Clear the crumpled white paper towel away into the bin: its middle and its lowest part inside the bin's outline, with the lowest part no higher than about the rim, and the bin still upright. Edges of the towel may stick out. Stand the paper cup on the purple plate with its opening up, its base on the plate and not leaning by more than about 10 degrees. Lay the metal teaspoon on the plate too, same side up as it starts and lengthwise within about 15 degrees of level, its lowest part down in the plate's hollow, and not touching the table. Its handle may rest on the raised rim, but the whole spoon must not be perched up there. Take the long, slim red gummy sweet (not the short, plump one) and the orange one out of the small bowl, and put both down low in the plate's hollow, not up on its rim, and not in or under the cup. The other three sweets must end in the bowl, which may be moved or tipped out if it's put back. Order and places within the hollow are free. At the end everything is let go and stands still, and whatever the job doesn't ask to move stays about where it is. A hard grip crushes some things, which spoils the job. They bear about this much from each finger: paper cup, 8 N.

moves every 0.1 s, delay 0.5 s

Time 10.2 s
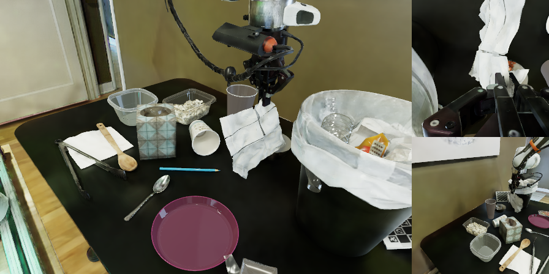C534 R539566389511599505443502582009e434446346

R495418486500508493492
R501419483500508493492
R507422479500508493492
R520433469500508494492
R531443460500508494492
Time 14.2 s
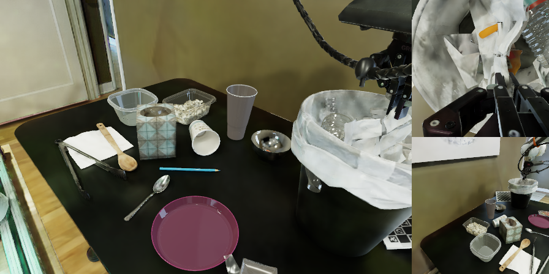C534 R583548345516599501464505593009e455460340

R504496501
R504494502
R503494502
R503494502
R503495501
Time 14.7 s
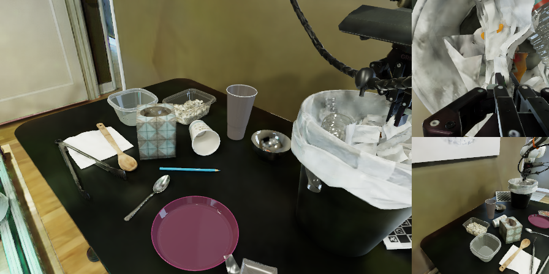C534 R584551344516599501464505593009e456461340

R501497501
hold
hold
hold
hold
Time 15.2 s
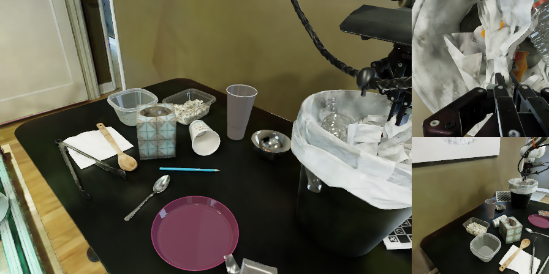C534 R585550344517599502464505593009e456462339

R499500499499501501531
R499500499499501501531
R499500499499501501529
R499500499499501501520
R499500499499501501511
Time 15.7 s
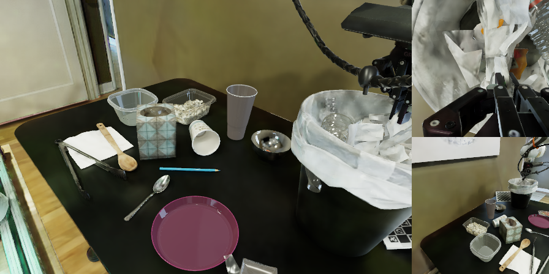C534 R585550345518598502464505593009e456462339

hold
hold
hold
hold
hold
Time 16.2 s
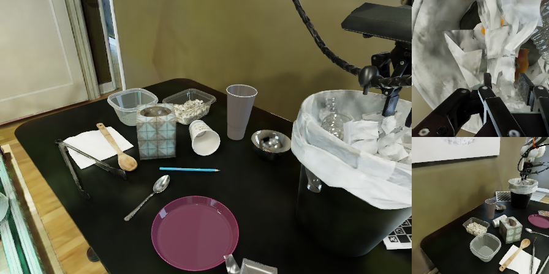C534 R585550345518598502464505593038e456462339

hold
hold
hold
hold
hold
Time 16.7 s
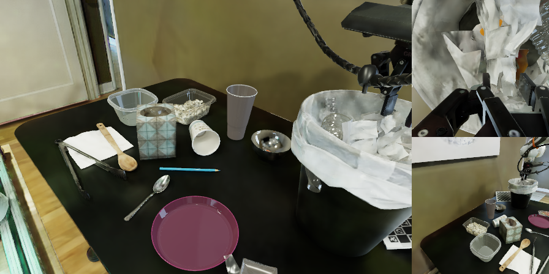C534 R585550345517599502464504593040e456462339

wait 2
R499491504
R497482506
R495463512
R492447517
R487441524501499500500
R483442530
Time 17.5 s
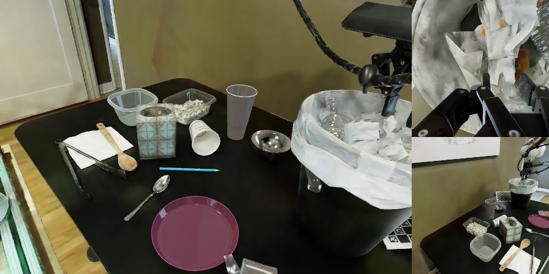C534 R585550344517599501464505593040e456462339

R479465535501497500500
R476488539501496501500
R475507541501495501500
R478513531501496502500
R477515531501496501500
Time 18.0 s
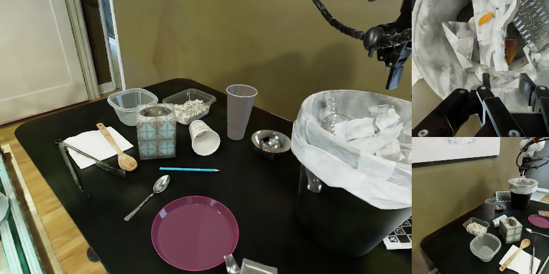C534 R585537350517599501464506593040e454460341

R477513533502496500500
R476514538502495499500
R479510531502496499500
R478509533502495499500
R477510534503495499500
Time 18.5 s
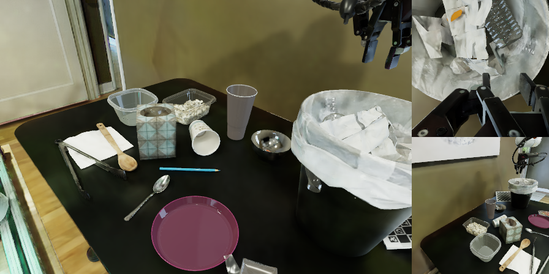C534 R579532364515599501460505591040e450457344

R476511539503495499500
R479509531503496498500
R479511532502496498500
R478514532502495498500
R476518536502494499500
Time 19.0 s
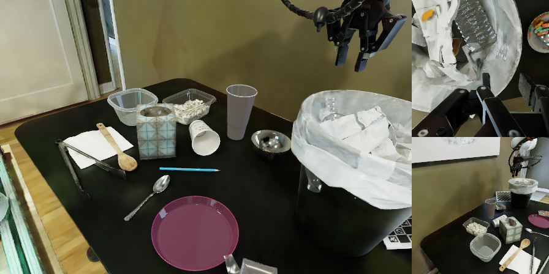C534 R573538376513599501455505589040e448457348

R479514528503496499500
R481519527503496499500
R483525525503495499500
R483532528502494499500
R487527523502495499500
